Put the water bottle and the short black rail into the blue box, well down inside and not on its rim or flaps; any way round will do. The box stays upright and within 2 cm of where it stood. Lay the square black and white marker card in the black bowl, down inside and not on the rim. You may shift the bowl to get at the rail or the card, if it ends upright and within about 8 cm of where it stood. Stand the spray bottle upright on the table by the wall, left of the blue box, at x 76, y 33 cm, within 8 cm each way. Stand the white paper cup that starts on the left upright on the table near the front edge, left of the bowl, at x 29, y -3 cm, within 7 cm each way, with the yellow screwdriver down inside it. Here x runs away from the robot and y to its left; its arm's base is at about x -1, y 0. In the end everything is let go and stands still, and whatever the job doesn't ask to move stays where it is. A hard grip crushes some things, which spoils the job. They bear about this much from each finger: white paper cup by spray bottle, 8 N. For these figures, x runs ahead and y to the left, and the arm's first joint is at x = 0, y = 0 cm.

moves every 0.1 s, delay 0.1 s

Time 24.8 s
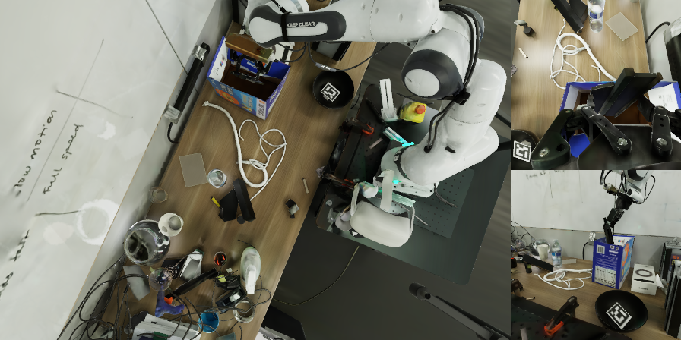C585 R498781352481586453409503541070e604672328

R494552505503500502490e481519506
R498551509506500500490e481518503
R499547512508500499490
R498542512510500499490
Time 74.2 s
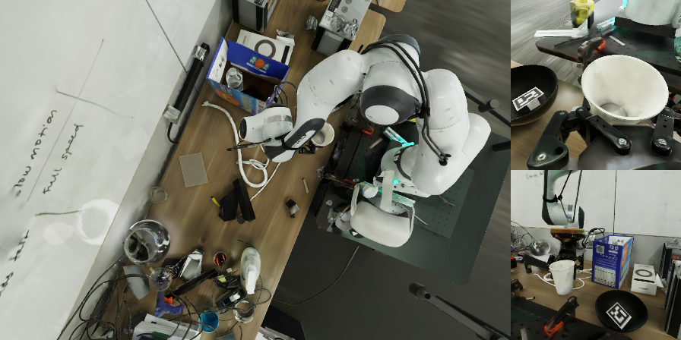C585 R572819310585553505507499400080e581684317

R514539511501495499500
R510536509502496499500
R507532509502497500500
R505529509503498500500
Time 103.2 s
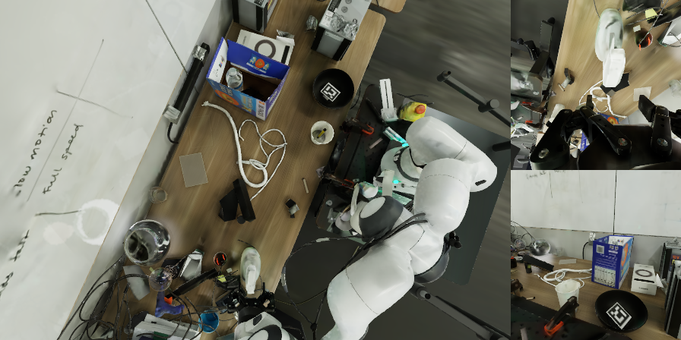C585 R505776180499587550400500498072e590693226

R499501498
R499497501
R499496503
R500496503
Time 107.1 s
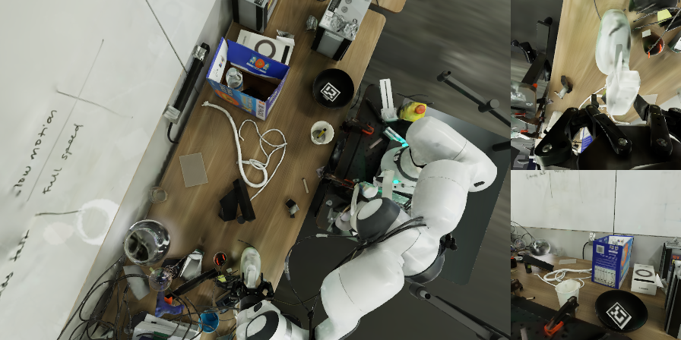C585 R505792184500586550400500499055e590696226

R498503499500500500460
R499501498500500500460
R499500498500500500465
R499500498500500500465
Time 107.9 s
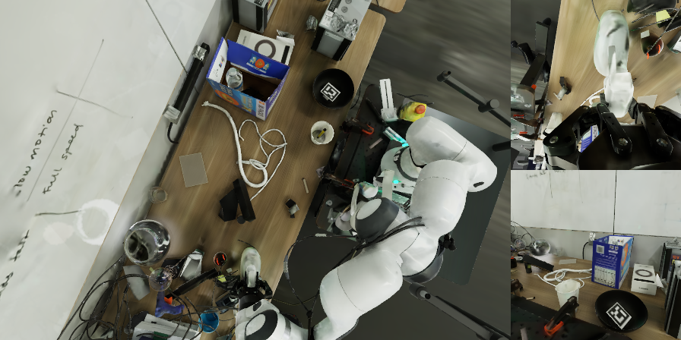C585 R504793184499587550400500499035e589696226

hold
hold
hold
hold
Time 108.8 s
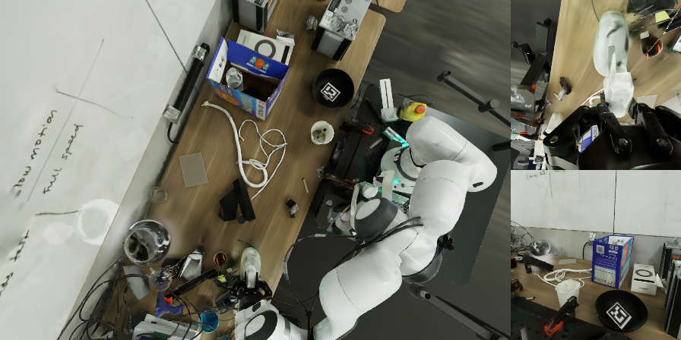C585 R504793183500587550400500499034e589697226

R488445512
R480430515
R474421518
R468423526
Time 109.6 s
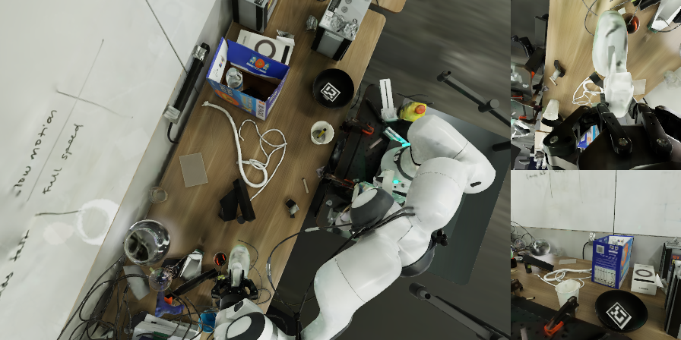C585 R492769192501587549400501501034e584696231

R462484573502494501490
R463490576501493501490
R466492577501493501490
R469491578501493501490
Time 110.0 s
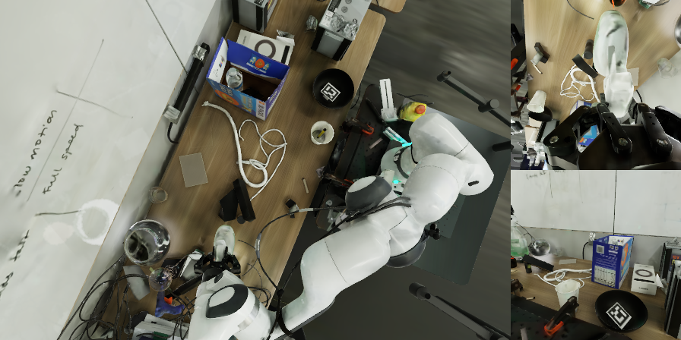C585 R478769211500587549400501498034e580694238

R470491577501492500490
R467492574501490501490
R465494572501488501490
R462496567501485501490
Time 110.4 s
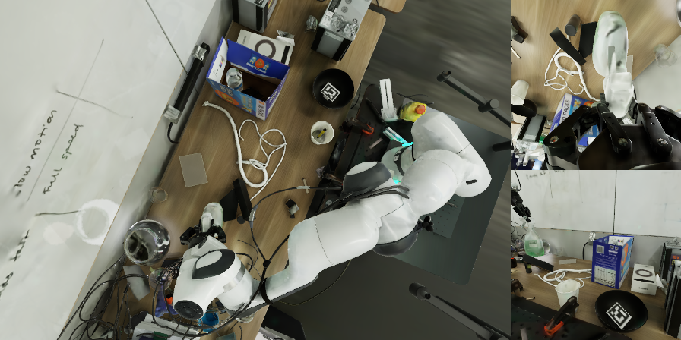C585 R467773232497587549400501493034e577692245

R461497562501483501490
R459498556501481501490
R458500551502480501490
R455503546502479501490
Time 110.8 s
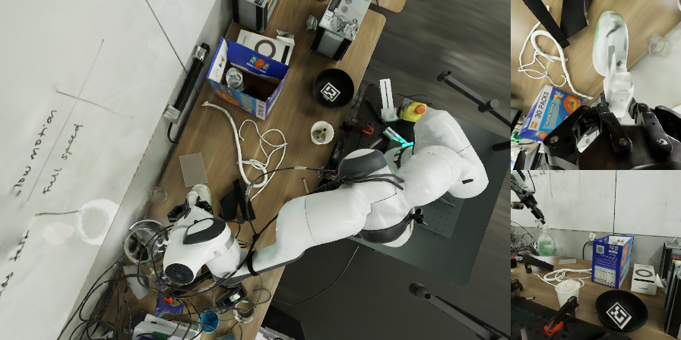C585 R454777248491588547402501480034e573693252

R452505542502477501490
R449505538502476502490
R445505535502474502490
R449501529502476503490
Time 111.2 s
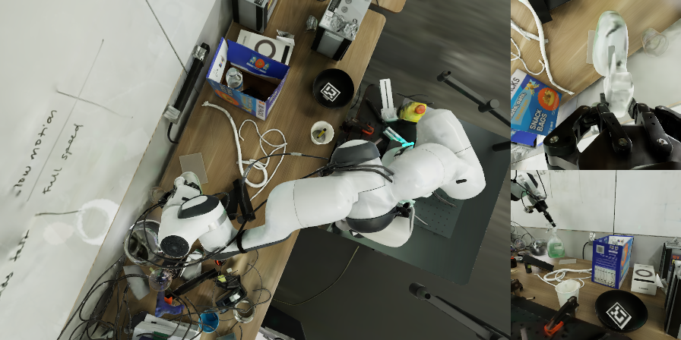C585 R442783260482588544408501461034e568697257

R453498524503479503490
R466492514503485503490
R476486506503490502490
R484482501503493502490
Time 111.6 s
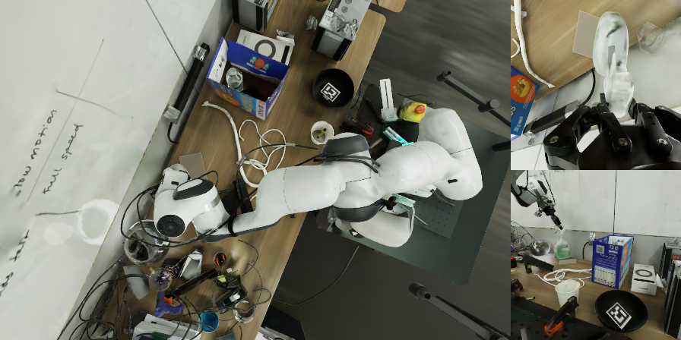C585 R433788267476588540415501447034e564704262

R488480499503494503490
R491480501503495502490
R492480503503496502490
R494483503502497502490
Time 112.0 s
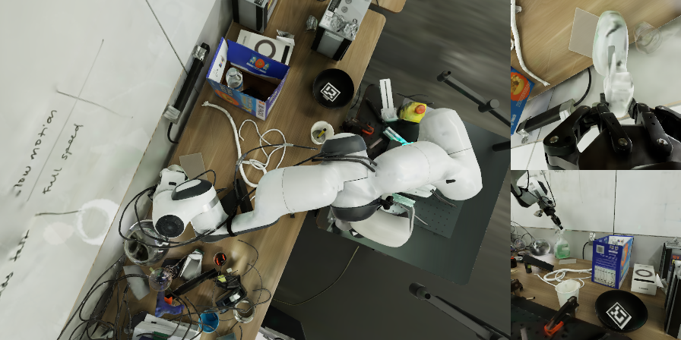C585 R430787266473588540417500444034e564706262

R496487504
R499492504
R501496504
R502498502
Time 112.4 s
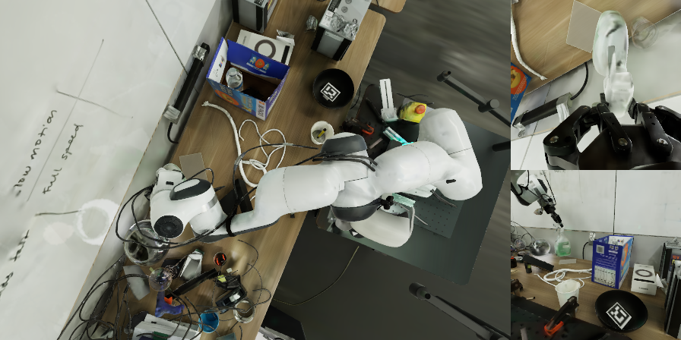C585 R429784267471587540418500442034e564706262

R503500500
R503501499
R504501499
R504501499
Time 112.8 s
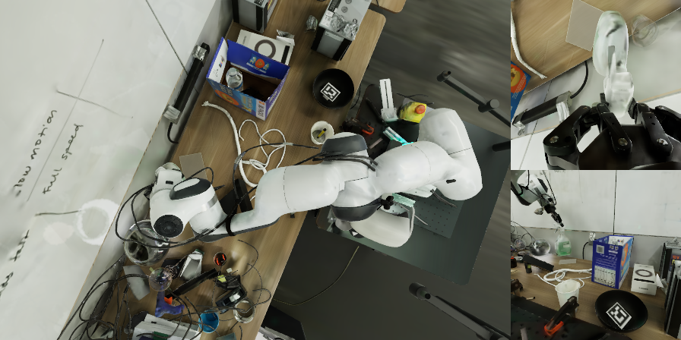C585 R428784267471587541418500442034e564706263

R503501500
R502500500
hold
hold
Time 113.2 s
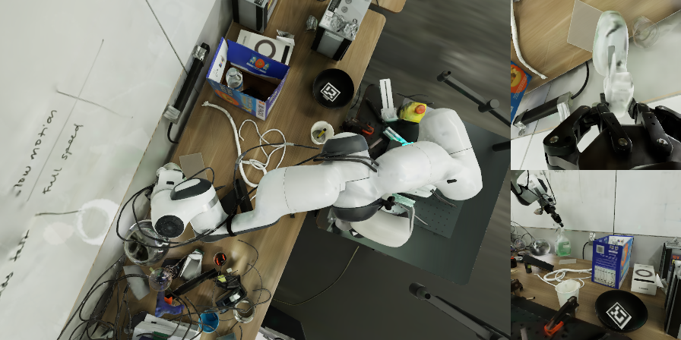C585 R429784267471587541418500442034e564705262

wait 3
R495507498
R491513496
R488518495
R485522495500502500490
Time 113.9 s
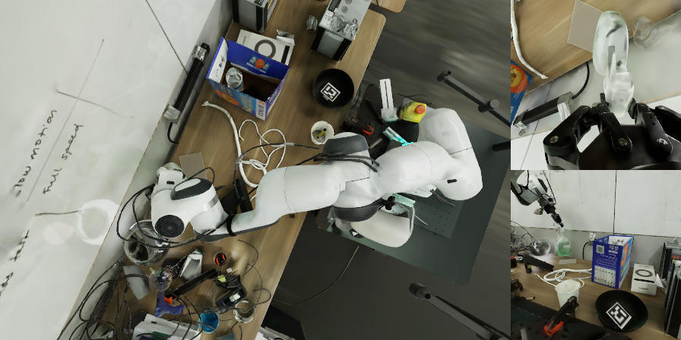C585 R429784267471587541419500442034e564705262

R486522495
R487521497
R490519499
R492517500
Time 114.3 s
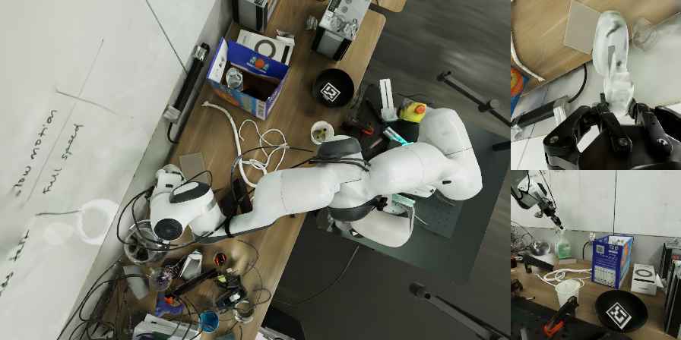C585 R427789266471586542419501442034e562712262

R494516501
R496515501
R497512501
R497509500
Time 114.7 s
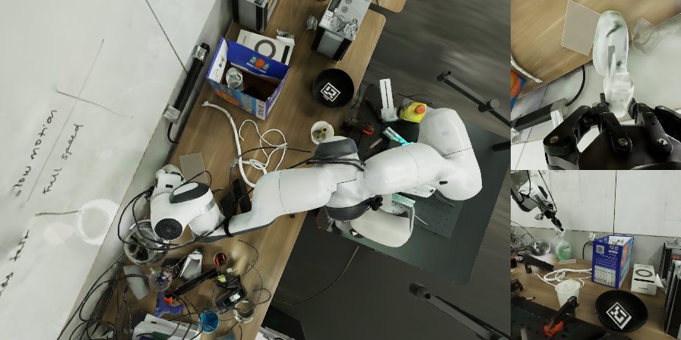C585 R426792266471586542418501442034e561716262

R498507500
R498507500
R498507500
R498507500
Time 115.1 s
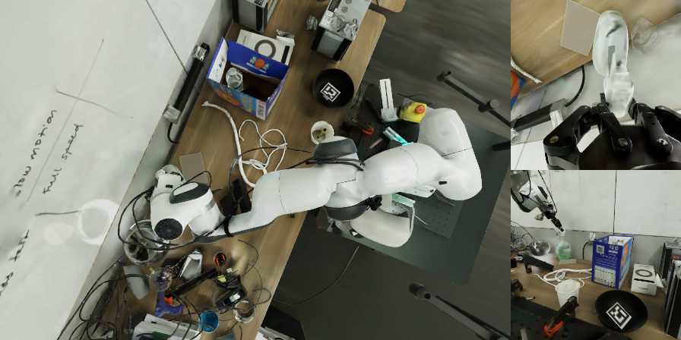C585 R426793266471586542418501442034e561717262

R497506499e498514503
R497505497e498511502
R498505495
R498505495
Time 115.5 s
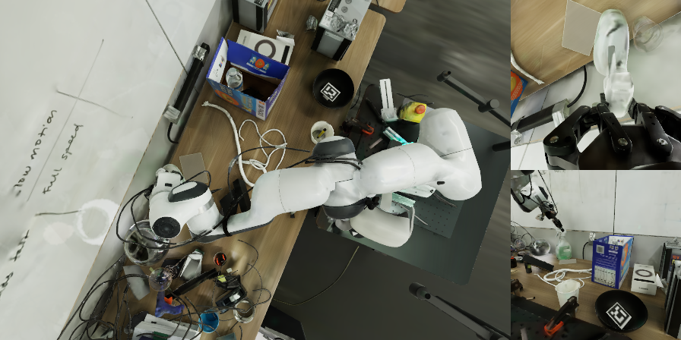C585 R426793267472586542417501444034e561720263

R498505495
R498505496
R498505496
R498505496
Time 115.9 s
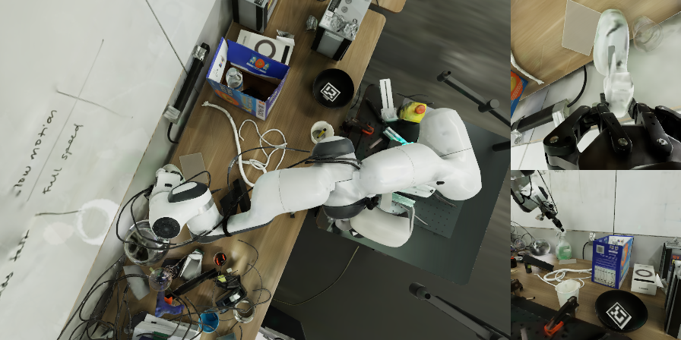C585 R426793267473586542417501444034e561720263

R498505496
R499503497
R500502499e501492500
R500502498499499500536
R500502498499499500536
R500502498499499500536
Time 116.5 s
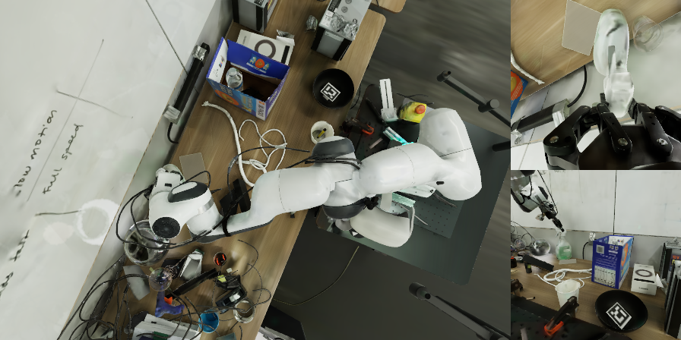C585 R426793267473586542417501444038e561721263

R499499498499498501528
R497495497499498501519
R496492497499498502510
R497492497
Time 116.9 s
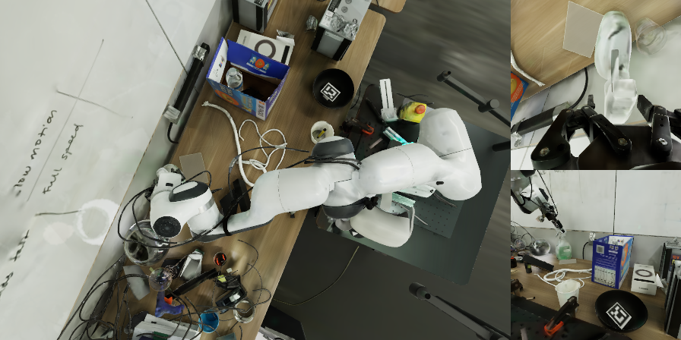C585 R426795267473587542417502444069e561721263

R499493498
R501496499
R502498499
R502500498
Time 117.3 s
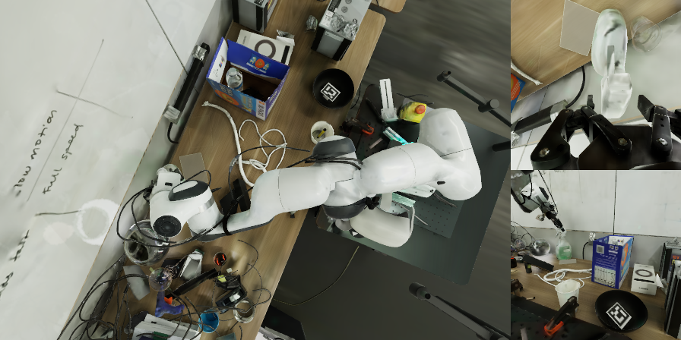C585 R425794267471586541418500443070e561719263

R502501498
hold
hold
R500490499
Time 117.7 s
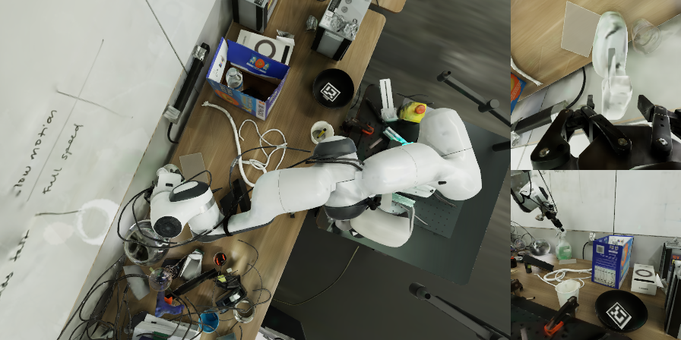C585 R426794266472587541418500443070e561718263

R501480497
R504469494
R507462492
R515459491
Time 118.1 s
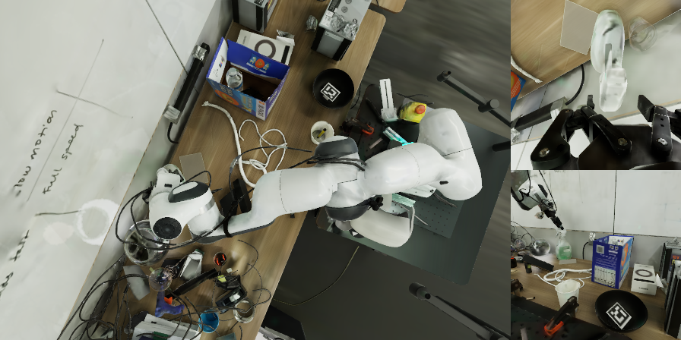C585 R425789265470586541418499443070e562714262

R522458492
R533459492
R541459493
R541465494
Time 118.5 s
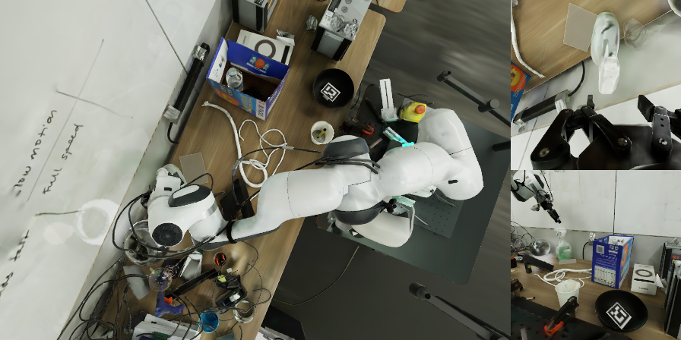C585 R429776262470587540419499442070e566702260

R538471495
R527482498
R517492501
R507498502
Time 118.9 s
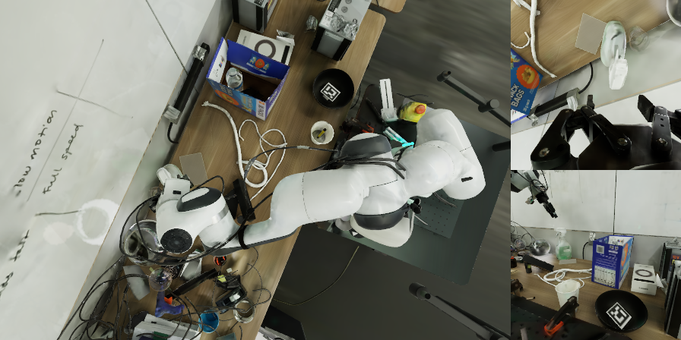C585 R439768260473588540418501442070e572688259

R501501503
R498500502502501502500
R496498501502501502500
R496497500
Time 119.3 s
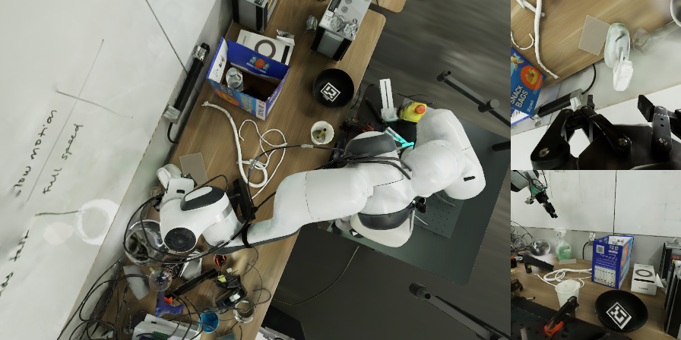C585 R441768261473587540418501443070e574686259

R497498498
R497498498
R497499498
R498499499
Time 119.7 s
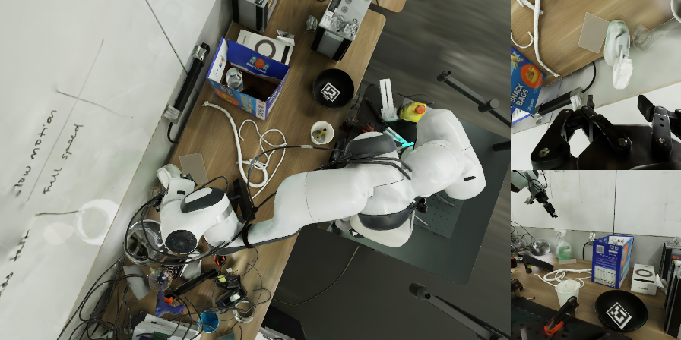C585 R441768261472587541418501443070e574686259

R498499499
R498499499
R498500499
hold
hold
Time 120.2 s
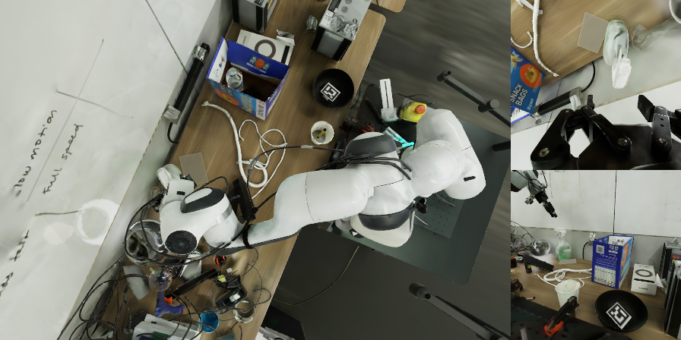C585 R440767260472587541418500443070e574686259

R499502501
R499502502
R499501502
hold
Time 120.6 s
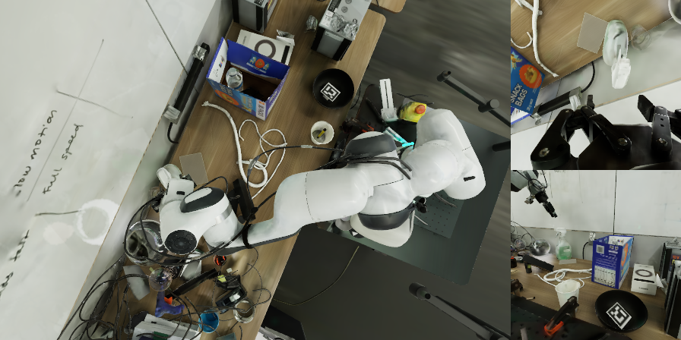C585 R440767260472587541418500443070e574686259

hold
hold
hold
hold
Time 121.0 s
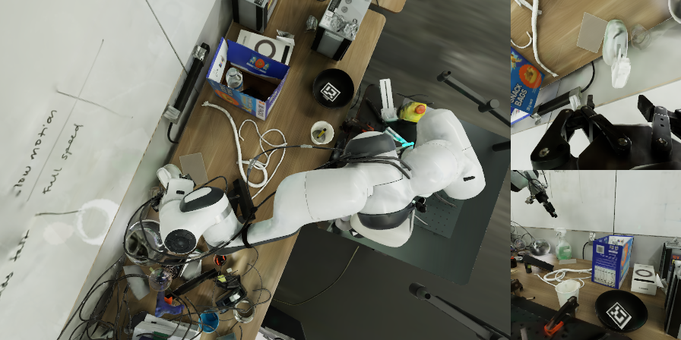C585 R440767261472587541418500443070e574686259

hold
hold
hold
hold
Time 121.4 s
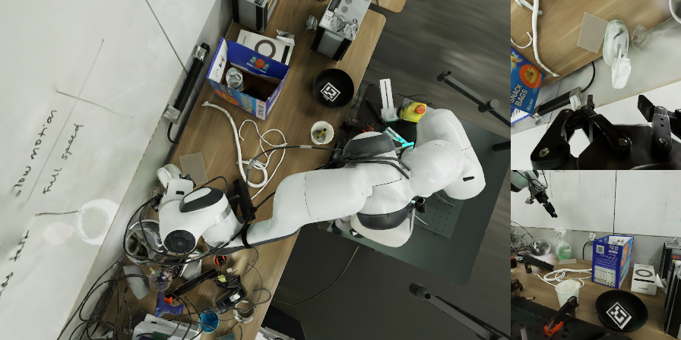C585 R440768261472587541418500443070e573686259

hold
hold
hold
hold
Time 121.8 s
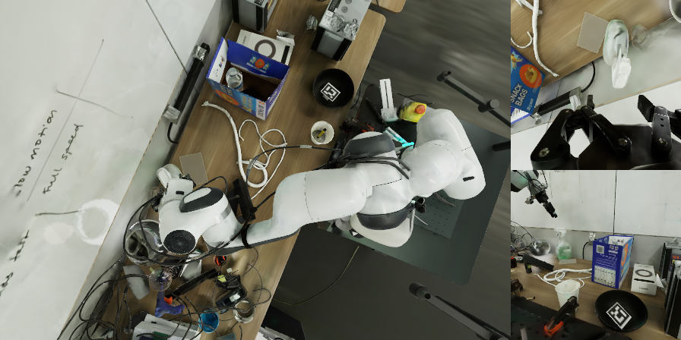C585 R440767261472587541418500443070e573686259

hold
hold
hold
hold
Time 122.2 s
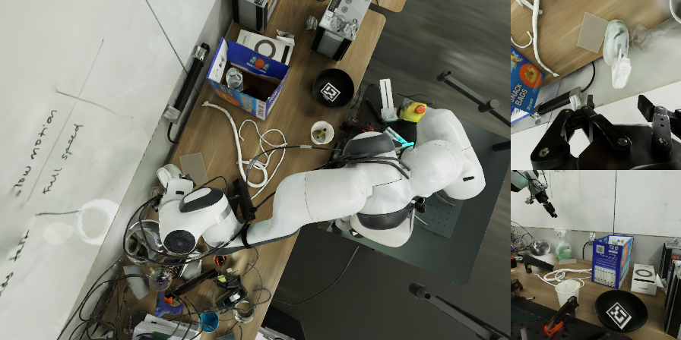C585 R440767261472587541418501443070e573686259

hold
hold
hold
hold
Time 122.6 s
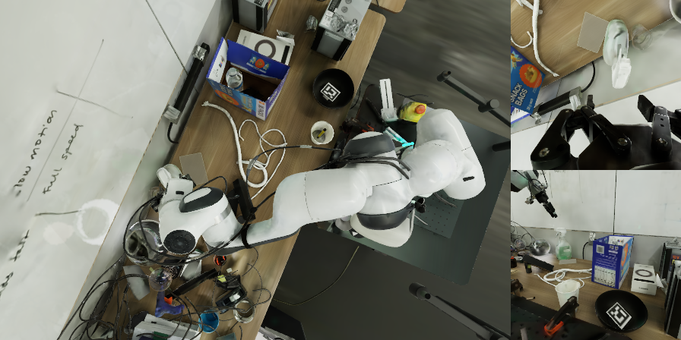C585 R440767261472587541418501443070e573686259

done
